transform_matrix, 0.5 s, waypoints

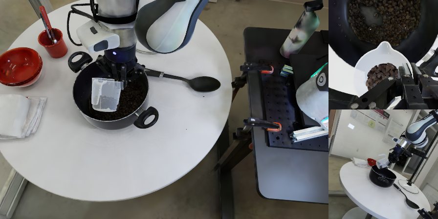R 578 18 198, 11 17 -98, -99 13 -9, 7. Camera 431 378 775, 3 -45 -89, -100 -7 0
matrix: -0.117 -0.987 0.115 0.578 -0.977 0.135 0.166 0.018 -0.179 -0.093 -0.980 0.198; gripper: 0.007

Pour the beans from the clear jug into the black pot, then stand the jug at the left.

matrix: -0.122 -0.988 0.094 0.580 -0.977 0.137 0.166 0.023 -0.176 -0.072 -0.982 0.198; gripper: 0.000
